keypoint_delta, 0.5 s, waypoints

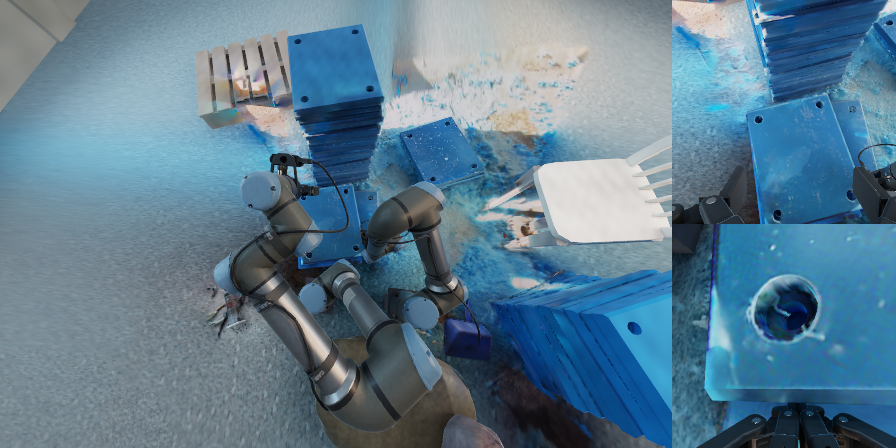R 119 1234 215, -30 90 -30, -12 28 95, 1. L -160 590 317, 3 87 49, 99 2 -10, 88. Camera 1317, -6 95 30, 100 6 0

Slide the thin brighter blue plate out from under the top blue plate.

R493500498499501503500499495
